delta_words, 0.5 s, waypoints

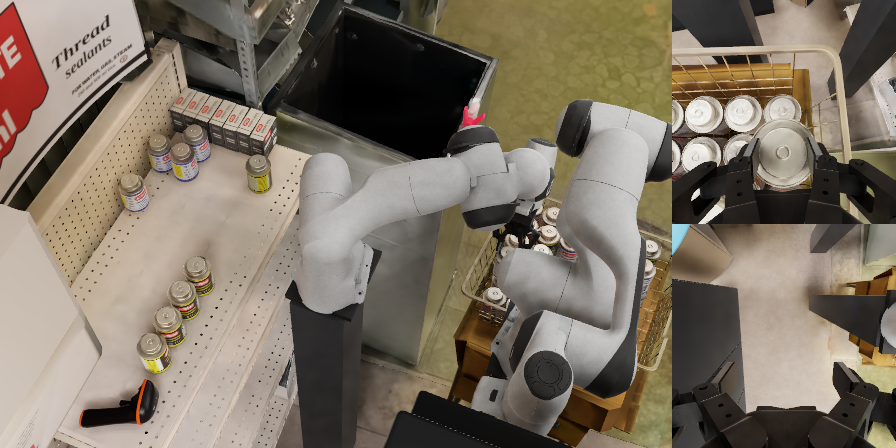R 306 1452 503, 0 100 2, 39 -1 92, 85. L 471 1926 1211, -16 89 -43, -86 8 50, 40. Camera 1762, 0 83 56, 100 0 0

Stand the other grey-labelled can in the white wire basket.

R open 1 L right 4 down 16 away 2 tipaway 0 close 15
